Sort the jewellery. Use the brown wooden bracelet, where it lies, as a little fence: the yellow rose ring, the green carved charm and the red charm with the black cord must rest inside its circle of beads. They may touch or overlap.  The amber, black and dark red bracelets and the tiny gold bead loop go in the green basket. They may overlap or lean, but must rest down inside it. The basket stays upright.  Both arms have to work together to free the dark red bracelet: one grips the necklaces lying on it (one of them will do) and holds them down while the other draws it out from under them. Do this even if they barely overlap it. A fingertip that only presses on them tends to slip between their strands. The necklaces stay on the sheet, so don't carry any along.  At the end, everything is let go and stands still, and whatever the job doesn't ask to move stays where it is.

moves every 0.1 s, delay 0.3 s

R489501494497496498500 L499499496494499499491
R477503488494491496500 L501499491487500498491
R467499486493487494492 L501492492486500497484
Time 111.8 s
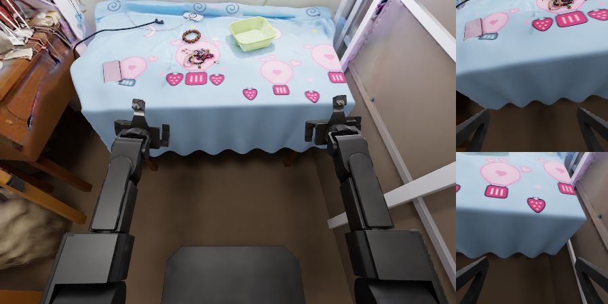C561 R578631352512552585598483497099e582610234 L439634350491555583599517500099e432610233

R467502481492487494492 L500485495487499498490
R469502480493487493490 L497483496487499498485
R468502480493487493500 L497484495486499498491
R467502481492487494493 L495486494486499498484
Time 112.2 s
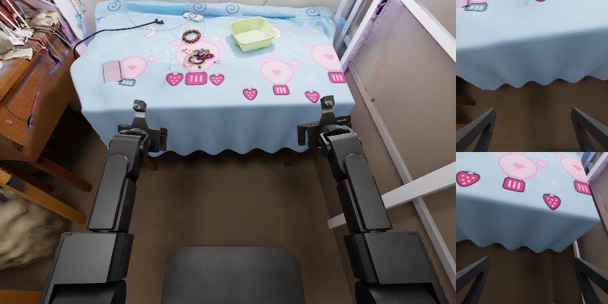C561 R567632348503560580597478512091e583610233 L439638344492574567599512498079e432610235

R468501482492487493500 L497486495486499497490
R468501482493486493493 L496487494486499498484
R468500482493486494495 L496488495486499498490
R469500483493487494492 L496490494485499499485
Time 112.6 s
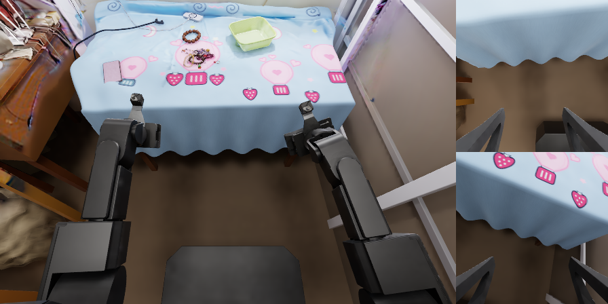C561 R554633341496569572591473531082e584609233 L439636339495589546600507498059e431609240

R468499484493487494495 L496491494485499498491
R467499484493487494493 L496493493484499498484
R466496487494487495500 L477497486481503509490e398414550
R465496486493487495493 L486497486481503504487e436427546
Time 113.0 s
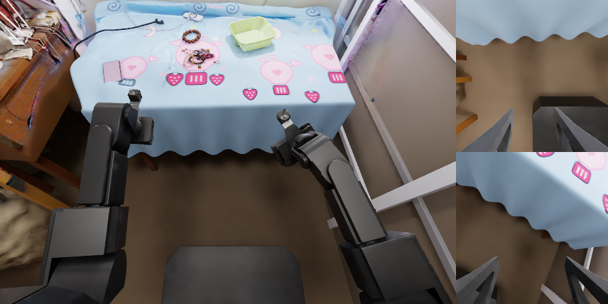C561 R543636333490578562581470550073e584609235 L443632336507596526600492502040e422601249

R462496486493487496495 L489498489485503505493
R460496486493486497492 L497501495492501502500
R461497485493486496495 L497503498497501502500e492482512
R463498486493487496493 L498502499e492482511
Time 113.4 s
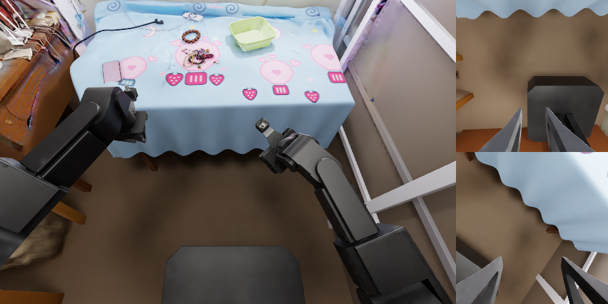C561 R532636327489586551569470566064e582609239 L437630331502600503600498500022e397580263

R461499485493487496500 L492498501500501503500
R463501484492487495493 L495497502
R463502483491487495495 L499500500e495487508
R464502485492487495492 Le494483510
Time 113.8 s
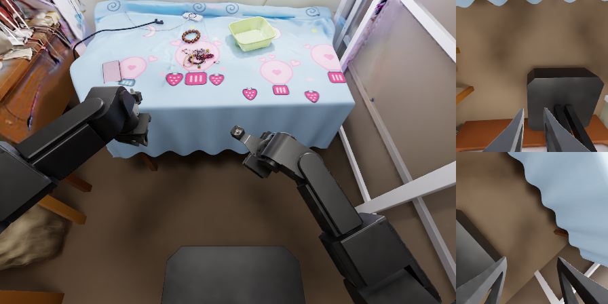C561 R519636320487591539554473580055e577609245 L437630331501600500600499500022e394573268

R463502484492486496495 L496498500
R464502484491487495493 L496498502
R465502484491487495500 Le496485509
R477503489496483489493 Le495481511
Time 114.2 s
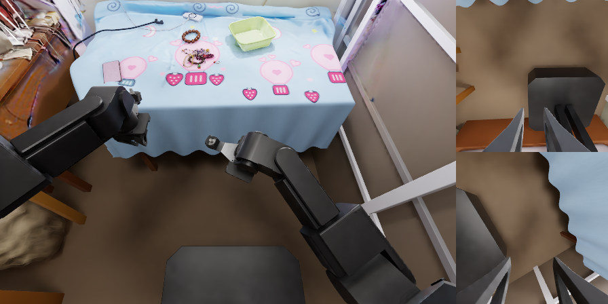C561 R506636314489596526537480591045e572607255 L437631331500600500600500500022e393569270

R482507488494487489495e499460563 L497498500
R487507489496490492500e493473540
R489506494498492494495 L503501499
R485504492495493496495 L502502499e498485510
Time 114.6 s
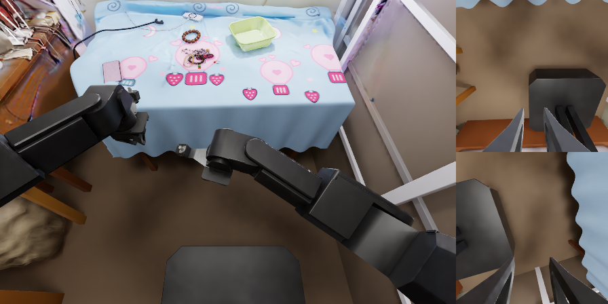C561 R491636307490599512520491597037e572597274 L436630331500600500600500500022e392566272

R480503488494493496500e481484522 L501501499e497482511
R485499496498494497500 L496497501
R491500498499495497500 L498499500
R492503494497496497500e490485516 L501501499
